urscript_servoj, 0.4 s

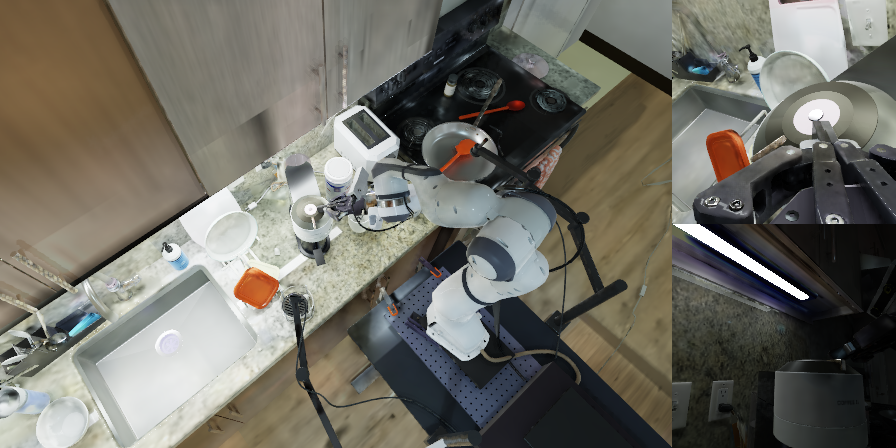R joints -5 -15 10 -155 118 137 60, 503 153 321, 65 67 -37, 57 -74 -35, 0. Camera -83 552 1556, 37 -29 -89, -63 -77 -1
servoj([-0.0793, -0.2598, 0.1803, -2.7038, 2.0547, 2.3838, 1.0411])
rq_move(254)

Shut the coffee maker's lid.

servoj([-0.0803, -0.2983, 0.1763, -2.7235, 2.0186, 2.3847, 1.0818])
rq_move(255)
